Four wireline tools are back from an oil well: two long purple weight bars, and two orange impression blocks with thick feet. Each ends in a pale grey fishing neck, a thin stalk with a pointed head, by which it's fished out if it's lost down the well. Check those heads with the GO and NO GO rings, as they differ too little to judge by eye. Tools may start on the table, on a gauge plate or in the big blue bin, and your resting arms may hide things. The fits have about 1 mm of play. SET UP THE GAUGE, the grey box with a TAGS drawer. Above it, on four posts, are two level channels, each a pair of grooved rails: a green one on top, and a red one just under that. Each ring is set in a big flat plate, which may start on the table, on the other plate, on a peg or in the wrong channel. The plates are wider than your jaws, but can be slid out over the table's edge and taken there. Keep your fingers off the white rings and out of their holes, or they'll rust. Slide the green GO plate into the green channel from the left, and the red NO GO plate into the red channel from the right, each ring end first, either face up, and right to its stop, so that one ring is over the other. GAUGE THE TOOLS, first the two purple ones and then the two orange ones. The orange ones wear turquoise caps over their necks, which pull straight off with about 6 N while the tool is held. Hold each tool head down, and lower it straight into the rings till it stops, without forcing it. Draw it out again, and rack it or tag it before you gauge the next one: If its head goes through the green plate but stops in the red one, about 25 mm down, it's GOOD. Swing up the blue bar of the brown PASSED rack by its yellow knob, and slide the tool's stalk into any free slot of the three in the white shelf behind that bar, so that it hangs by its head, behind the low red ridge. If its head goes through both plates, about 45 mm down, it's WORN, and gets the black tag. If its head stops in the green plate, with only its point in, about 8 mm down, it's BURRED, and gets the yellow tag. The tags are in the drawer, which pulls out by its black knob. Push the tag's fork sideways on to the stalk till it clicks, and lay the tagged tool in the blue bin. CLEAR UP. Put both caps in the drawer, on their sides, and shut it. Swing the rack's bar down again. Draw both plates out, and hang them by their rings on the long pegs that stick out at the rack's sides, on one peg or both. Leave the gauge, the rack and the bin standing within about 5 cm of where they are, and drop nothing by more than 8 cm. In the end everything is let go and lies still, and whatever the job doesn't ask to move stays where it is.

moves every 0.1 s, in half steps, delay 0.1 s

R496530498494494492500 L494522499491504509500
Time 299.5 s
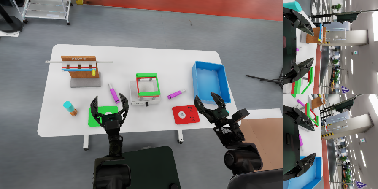C565 R603661333467513594594513531095e624634187 L487657322480505598598499521094e505639173

R494560495488486484500 L487544499481510518500
R494556495489488488500e567490518 L484538499483508517500e427500498
R492552496490486483500e583486524 L483532500484510519500e410498501
R489564491488478469500 L493542500480516527500
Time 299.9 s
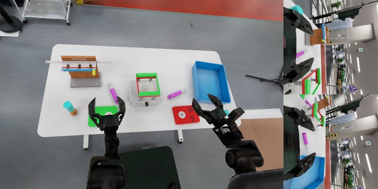C565 R603670333463522590593508537095e631633190 L485665321483514598598510516094e497639173

R493560493490480465500 L487544499477516529500
R492546496494480467500 L490542500478516528500e420490513
R490538497495480469500e553486533 L488534501481518528500e418488516
R493536497496480466500e552484534 L490534503479520530500
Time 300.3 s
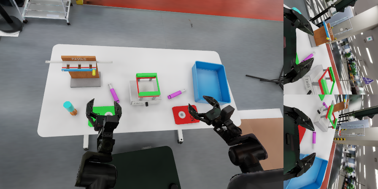C565 R601682331458538582586489550095e643631196 L482675320489527596595531502094e482638174

R495530496497480465500 L490528503479518530500
R493524497500480468500 L492526503481518528500
R492520499500478468500 L494522502483520527500
R493520497500476468500 L494522502481520528500
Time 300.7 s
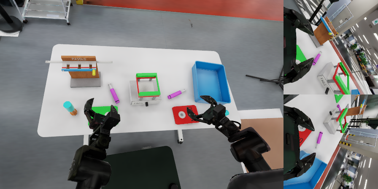C565 R601688330457550576573470561095e651628202 L480682320495540591586548483094e471635178

R493514500501476467500 L492520503482520530500
R494516499501478467500 L495518503484522529500
R492512499501476470500 L495518503484524529500
R493512497502476472500 L493516505485524528500
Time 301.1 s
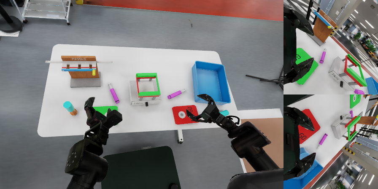C565 R600693330459560569553454572095e658625209 L479688320499552585570561464094e461632184

R496510501504476470500 L491516504485522528500
R494512499501474470500 L491516501484522529500
R494510499501474470500 L494514502485524528500
R496508501502474472500 L492512503485526528500
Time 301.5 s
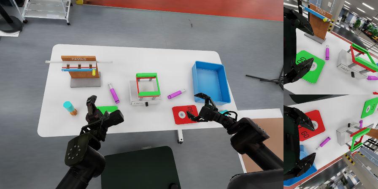C565 R600696329461568562528445578095e663622217 L478692319501562579550568446094e453628191

R493508500500472473500 L490514503485526528500
R497508502502472472500 L489510505487524526500
R500508503503472473500 L493510505486526525500
R497508500500472473500 L493508505486528525500
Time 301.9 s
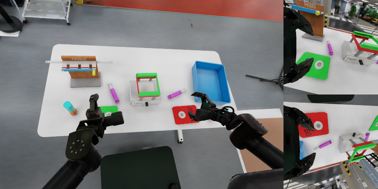C565 R600698329465575555500441581095e667618226 L477695319503571571526568431094e446623198

R500508500500472473500 L489506505489528525500
R497504502501472474500 L491506504489528525500
R500506503501470474500 L492508503487528524500
R498504504501470477500 L492508506487528524500
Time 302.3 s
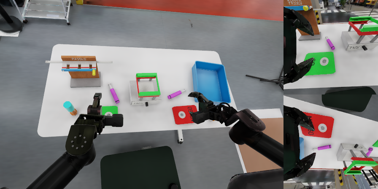C565 R599700328469582549472443578095e668615233 L477698318504578563499563422094e442619205

R502506503500470476500 L489506505487528524500
R501504504501470474500 L492504506488530521500
R500504503501470477500 L492504506488530521500
R500504503499470478500 L489504505488528521500
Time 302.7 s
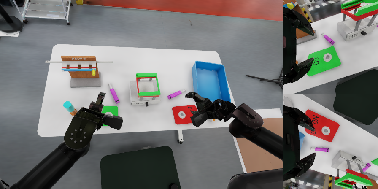C565 R599701328474587542446451568095e669613239 L476700318504584554472552420094e439615210

R502504503499468478500 L492504506488530521500
R501502504499468478500 L489502505488530521500
R502502506499468478500 L490502507488530518500
R500500507498468480500 L493500507489532515500
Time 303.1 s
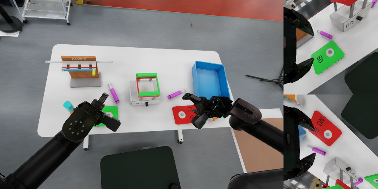C565 R600702327479591535424462553095e668612245 L475702318502590544447539424094e438613216

R499502506498468480500 L495500506487532517500
R497500507499468481500 L493500507488532518500
R498502504497468482500 L497500510489532515500
R499500506497466482500 L496502508489532515500
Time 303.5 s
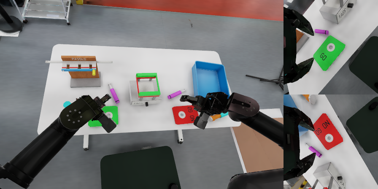C565 R600703327485595529409475534095e665611252 L475703317501594535427524437094e439611223

R497500507496466483500 L496500508489534515500
R499500508496466483500 L497500507487534512500
R499500508496466483500 L497498510488532511500
R497500507496466483500 L497498512489532513500
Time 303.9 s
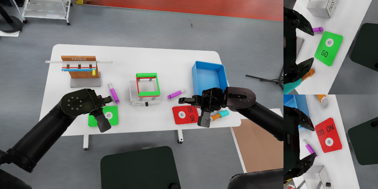C565 R600704327491597522401488510095e661610259 L474704317499597525411511455094e441609231

R497498507496466483500 L499498508488534511500
R497498507496466483500 L500498510488534511500
R496498508499482491500 L498496511493520507500
R495498506 L503494510
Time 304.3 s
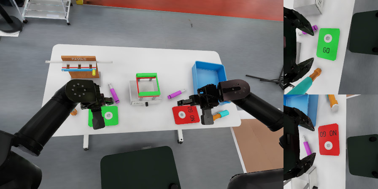C565 R600705327497598517401499487095e656610266 L473705317496599517403501476094e444607240

L500498503
hold
hold
R498524514 L509524516500510500500
R494546526 L518548532500520500500
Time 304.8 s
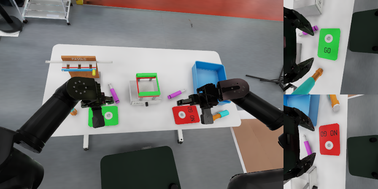C565 R600705328498598518401500486095e655610267 L474705318496599517402500479094e446607242

R493534515497498500500 L519534523500514500500
R496532508 L513532515500506500500
R498544511 L505548514500506500500
R497540502 L505542504
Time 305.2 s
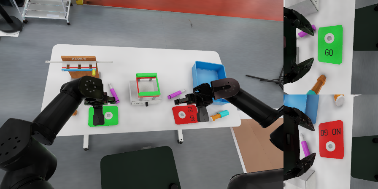C565 R599713332498598517401500485095e650613269 L476714323498598517401500488094e452609248

R496526498 L504524499
R500512493 L501510494
R503504483 L500506483
R506500474500502500500 L498504470500496500500
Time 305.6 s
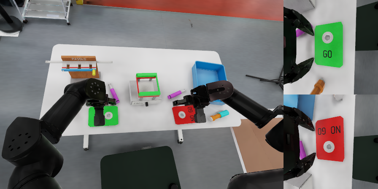C565 R599718331498599517401500485095e648614269 L477718322498599517401500490094e454610249

R510500469500504500500 L498502462500492500500
R509502464500506500500 L499502457500492500500
R509504461498506501500 L499504457500494500500
R507506458498506501500 L498504460500494500500
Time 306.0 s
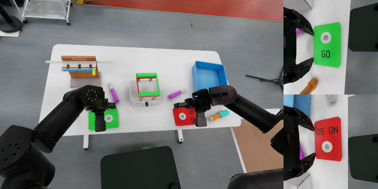C565 R600717327498598518401500489095e652615265 L477718316498598518401500485094e450611243

R509504461 L498504462498494501500
R506504464497504500500 L498502467497494500500
R506504467 L499502471499494498500
R504504470497504500500 L500502476
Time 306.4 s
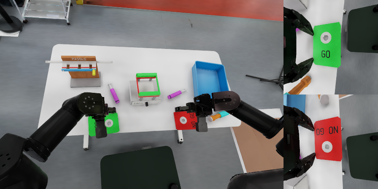C565 R602718321499598518400500493095e656615261 L477718309497599517402500481094e446612237

R505504472 L500502476500496500500
R502504479 L498502484
R503504480498502501500 L498502487
R503502480 L500500486500496500500
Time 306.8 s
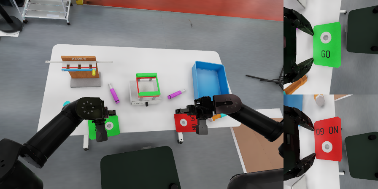C565 R602718318500598518400501495095e657615259 L478718306497599517402500479094e444612234

R503504480 L499500488
R502504482499502498500 L498502487
R503504480 L498500487500498500500
R501504484 L497500490
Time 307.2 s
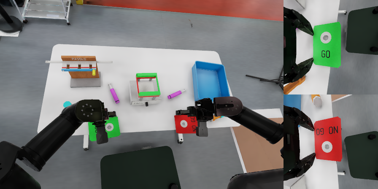C565 R603718316500598518400501497095e659615257 L478718303497598517402501478094e444613232

R502502489 L498500494
R500502493
R500502493
R500502493
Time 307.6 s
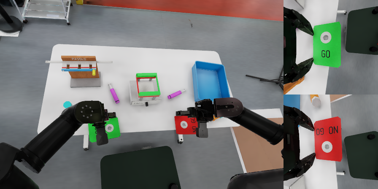C565 R603718315500598518400501497095e659615257 L478718302497599517403501478094e443612231

R501502494
R501502494
R499502496
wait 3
R500486503 L499486506
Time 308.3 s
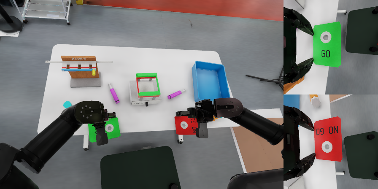C565 R603718314500598518400501497095e659614257 L478718302497599517403501477094e443612231

R499470508 L500470510
R508452501505504507500 L497454500505496497500
R516440491508508514500 L494444485510494493500
R533460464510510520500 L487464458515488487500
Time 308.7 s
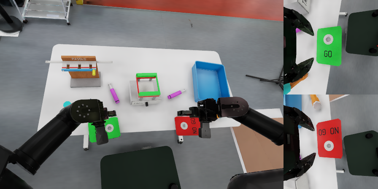C565 R603712312497598518400497498095e663611254 L478712302498598519403503475094e440610228

R540478452514512527500 L487484440519486482500
R537492456509508516500 L487500443511490487500
R535494453506508515500 L487500443511490487500
R529486457513514528500 L493492449520484480500
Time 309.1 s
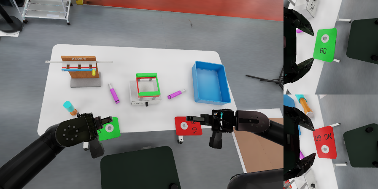C565 R608707304482595526402481504095e676598244 L477707295507595531407518468094e432602213

R543492447513516528500 L486498432519482479500
R541498441511514526500 L488502428518484480500
R537502444510512527500 L488506432518484480500
R536504447511512529500 L492510434517484478500
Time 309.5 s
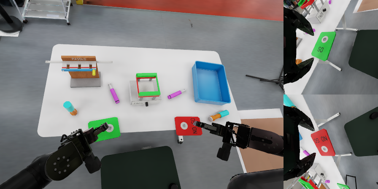C565 R614704296464585538410457511095e682583239 L475704287517585550416539462094e427593201

R533506457511516529500 L491512440519484479500
R533510457510516527500 L494512443519484479500
R527510466513514528500 L495516445517482478500
R525512470514514530500 L492516451518482477500
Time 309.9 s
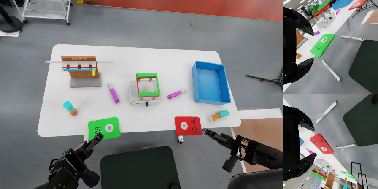C565 R619704288450571550424437515095e683581236 L474704279523572566429559461094e427589195

R520514473512516531500 L497518455518484477500
R518514477511516529500 L500520458518484477500
R514512482514516530500 L503518466521482478500
R515512487515516528500 L502520469521482478500
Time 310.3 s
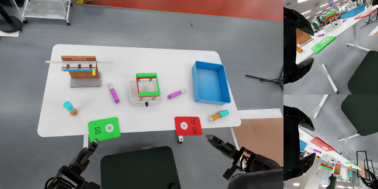C565 R622706283442553562443419516095e682590230 L472705273525555580446576464094e429595191

R513516488514514530500 L504520470520484476500
R512516489514514530500 L503518476521484478500
R512514499516516530500 L501516484521482478500
R509512499515516531500 L504518485521482478500
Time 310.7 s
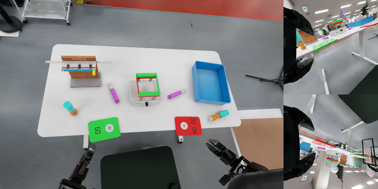C565 R624708279439532572465407512095e677603223 L471707268522537590464589472094e434605187

R508512504514516530500 L503516488523482477500
R507512507515516528500 L503516488523482477500
R506510508516516530500 L503516490523482477500
R505512507515516531500 L504516492523482477500
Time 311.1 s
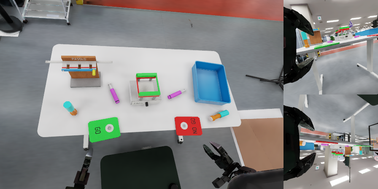C565 R625710278442511581489401505095e668617217 L471709266514518597483597485094e443617184

R504508509509510516500 L504514495523482477500
R500506510 L502514496523482477500
R504498509 L503510500513490488500
R501498509 L503504505
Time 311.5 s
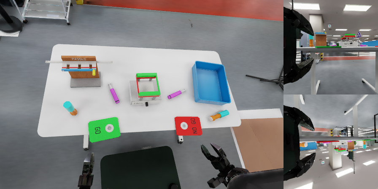C565 R626711278446501584500400501095e660625216 L471711264504501600499600499094e453627183

R500498507e495504493 L501498504
R500498507e495504493 L502498503
R503500505 L502498503
R500500500 L502498503
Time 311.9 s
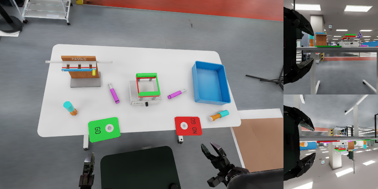C565 R626711279446500584500400500095e659625216 L471712264503500600500600500094e455628184

hold
hold
hold
hold
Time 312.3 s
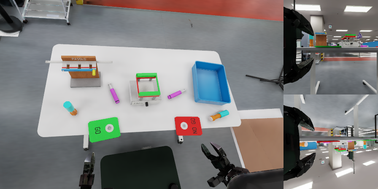C565 R626711279446501584499400500095e659625215 L471712265503500600500600500094e455628184

hold
R490500510500500500460 L500498514500500500460
R483498517500500500460 L503498528500500500460
R483496524503500500460 L502498533502498499460
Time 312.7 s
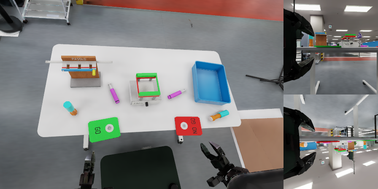C565 R625711280446501584499400501083e659625216 L471712266503500600500600500082e455628184

R486496525503500500460 L500498532502498499460
R487498524502500499471 L500500527500500500472
R488498521500500500481 L499500526500500500482
R491498519500500500491 L501500522500500500492
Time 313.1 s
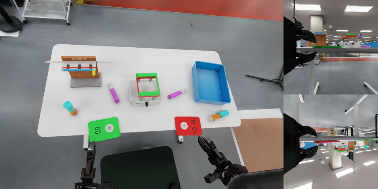C565 R621711284446501584500400500036e659626216 L471711272503500600500600500034e455629186

R494496519e494504495 L501500519
R498498514e494504492 L501500512
R500498510 L501500512e505502494
R496500508 L500502514e507502493
